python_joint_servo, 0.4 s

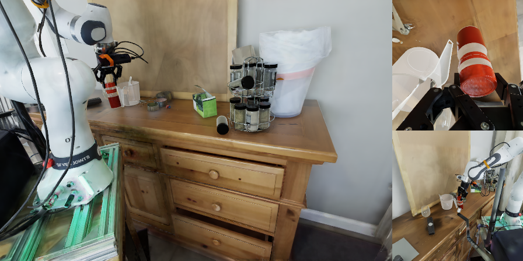R joints 57 -15 19 -149 32 146 -61, 91 475 153, -15 32 -94, -92 -40 1, 53. Camera 201 -579 352, 26 85 -46, 94 -33 -8
arm.servo_j([1.000, -0.266, 0.327, -2.601, 0.559, 2.556, -1.073])
arm.gripper.move(0.053)

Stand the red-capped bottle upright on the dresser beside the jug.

arm.servo_j([1.017, -0.227, 0.334, -2.620, 0.587, 2.623, -1.112])
arm.gripper.move(0.012)
